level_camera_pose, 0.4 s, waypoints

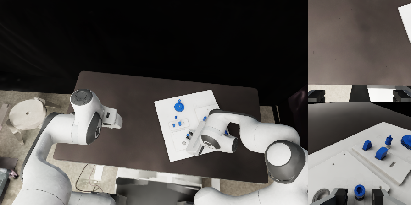R 218 1155 353, -61 70 37, 51 -1 86, 28. L -223 879 315, 0 100 1, 99 0 -10, 78. Camera 1189, 1 90 44, 100 -1 0
R555789338439570537551499586028 L444720329500600501599500490078

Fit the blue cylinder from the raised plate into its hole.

R555784339454585527551500586029
